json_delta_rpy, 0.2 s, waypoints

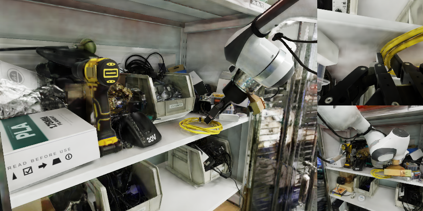R 730 -57 336, 54 29 -79, -47 88 0, 18. Camera 165 446 536, 87 -45 -20, -46 -89 2

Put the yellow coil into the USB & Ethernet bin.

{"arm": {"position": {"x": -1.5, "y": 0.4, "z": 7.4}, "rotation": {"roll": 0.3, "pitch": 0.3, "yaw": 0.0}, "grip": 0.00}}
